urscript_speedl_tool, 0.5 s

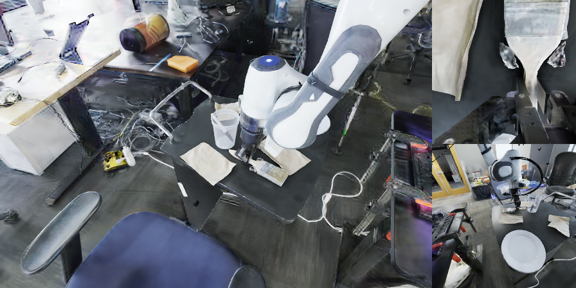R 92 574 528, -4 99 10, -61 6 -79, 17. Camera 591, -1 69 72, 100 2 0

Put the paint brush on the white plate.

speedl(in_tool([0.082, -0.205, -0.074, -0.05, -0.03, -0.42]), a=5)
rq_move(254)
